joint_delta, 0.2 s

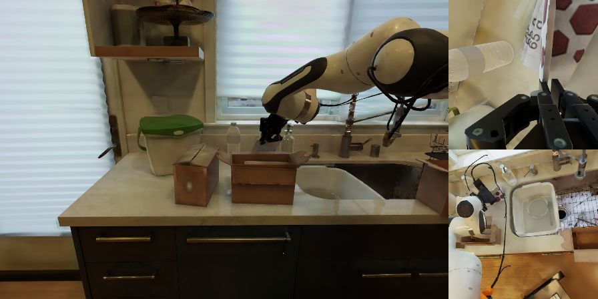R joints -25 30 9 -89 17 153 -121, 796 -230 152, 59 1 -81, -81 1 -59, 11. Camera 53 462 434, 79 -53 -30, -55 -83 0

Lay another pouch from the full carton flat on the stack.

R510508490505489506512517
